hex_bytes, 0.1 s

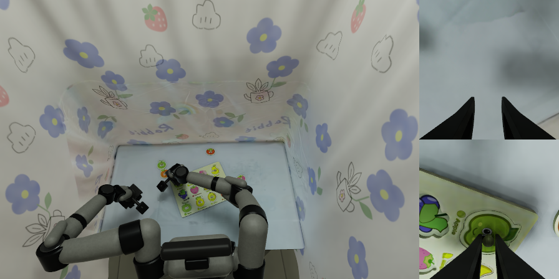R -202 1275 514, 0 100 0, -68 0 73, 13. L -391 1191 378, 1 100 1, -64 1 -77, 27. Camera 1299, -2 85 52, 100 2 0

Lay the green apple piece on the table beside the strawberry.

8008057F8800800800FFF800800800800800800B26
